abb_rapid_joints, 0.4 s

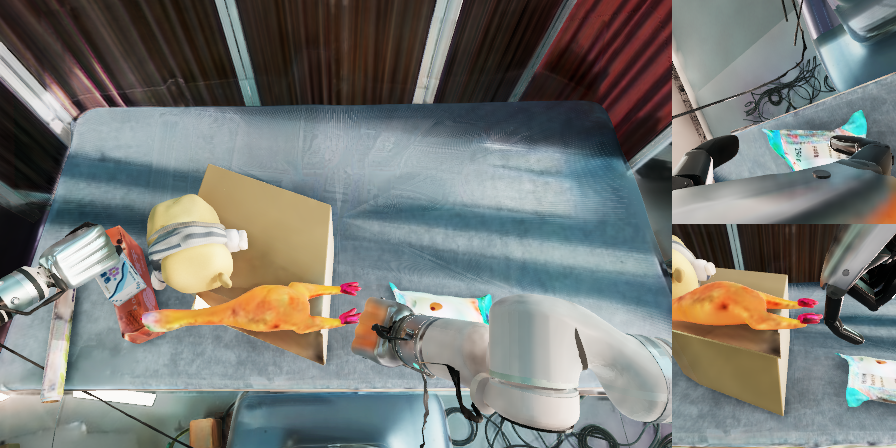R joints 66 -61 70 -119 90 69 -163, 277 -114 246, -28 -48 -83, 40 73 -56, 73, tips 0 83 130, -8 143 145, -16 79 91, -33 80 78, -49 79 65. L joints -41 -66 5 -48 121 58 5, 503 435 162, 39 37 -84, 61 -79 -7, 0, tips -14 100 106, 5 104 142, 11 78 90, 26 80 78, 42 87 67. Camera 180 -25 856, 47 1 -88, -3 -100 -2
T_ROB_R: MoveAbsJ [65.6,-60.7,69.8,-118.8,89.9,69.3,-163.0], vmax, fine, tool0;
T_ROB_R: g_MoveTo 72.9;
T_ROB_R: Set_thumb [0.5,82.5,130.4];
T_ROB_R: Set_index [-8.0,143.0,144.9];
T_ROB_R: Set_middle [-16.3,79.3,91.3];
T_ROB_R: Set_ring [-32.7,80.1,77.7];
T_ROB_R: Set_little [-48.7,78.5,65.5];
T_ROB_L: MoveAbsJ [-41.0,-66.0,4.8,-47.9,121.4,57.6,5.5], vmax, fine, tool0;
T_ROB_L: g_MoveTo 0.0;
T_ROB_L: Set_thumb [-13.5,99.8,106.3];
T_ROB_L: Set_index [5.1,104.3,142.1];
T_ROB_L: Set_middle [11.3,78.5,90.2];
T_ROB_L: Set_ring [26.2,79.7,78.5];
T_ROB_L: Set_little [41.6,87.3,66.8];

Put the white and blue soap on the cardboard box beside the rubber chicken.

T_ROB_R: MoveAbsJ [65.5,-60.7,69.8,-119.1,89.9,69.3,-162.8], vmax, fine, tool0;
T_ROB_R: g_MoveTo 69.9;
T_ROB_R: Set_thumb [0.3,81.7,131.0];
T_ROB_L: MoveAbsJ [-40.7,-65.7,5.1,-47.8,121.4,58.8,1.7], vmax, fine, tool0;
T_ROB_L: g_MoveTo 41.7;
T_ROB_L: Set_thumb [-11.3,94.5,120.7];
T_ROB_L: Set_index [4.1,119.7,148.7];
